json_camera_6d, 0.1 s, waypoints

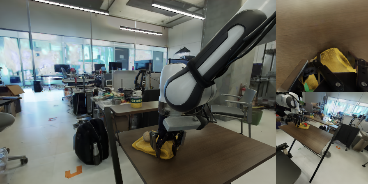R 110 244 524, -4 99 16, -96 1 -30, 65. Camera 345, 2 -98 -17
{"arm": {"position": [0.110, 0.244, 0.524], "rotation": [0.293, 0.169, -0.941, -0.955, 0.011, -0.295], "gripper": 0.065}}

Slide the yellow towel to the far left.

{"arm": {"position": [0.111, 0.237, 0.525], "rotation": [0.329, 0.166, -0.930, -0.944, 0.040, -0.327], "gripper": 0.080}}
